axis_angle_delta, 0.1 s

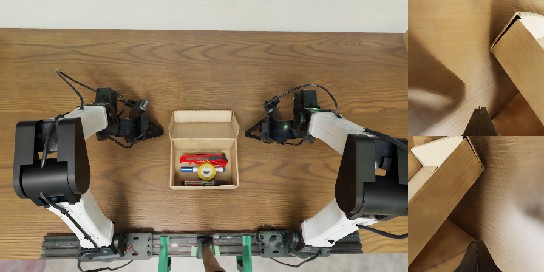R 326 -141 49, 13 77 -63, 5 -63 -77, 0. L 337 144 24, 9 -78 -62, -2 -62 78, 0. Camera 60 29 788, 33 -4 -94, -1 -100 3

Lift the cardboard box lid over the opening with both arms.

right position: 0.6 0.5 -1.2; rotation: 0.39 0.78 -0.48 4.0
left position: 0.0 0.0 0.0; rotation: 0.57 0.59 0.58 0.1
